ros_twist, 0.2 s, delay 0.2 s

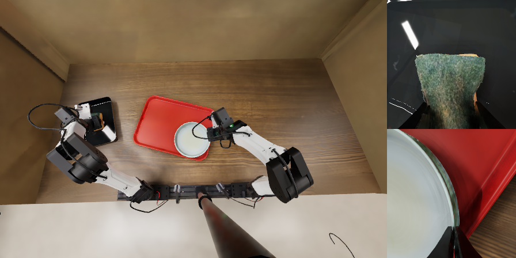R 270 -60 53, 18 33 -93, 19 -93 -30, 3. L 363 541 44, 50 14 -86, 26 -97 -1, 37. Camera 31 28 896, 31 0 -95, -3 -100 0

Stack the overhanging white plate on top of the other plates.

right_twist: {linear: {x: 0.000, y: 0.000, z: 0.000}, angular: {x: 0.00, y: 0.00, z: 0.00}}
right_gripper: {position: 0.000}
left_twist: {linear: {x: 0.001, y: 0.003, z: 0.003}, angular: {x: 0.00, y: 0.00, z: 0.00}}
left_gripper: {position: 0.033}
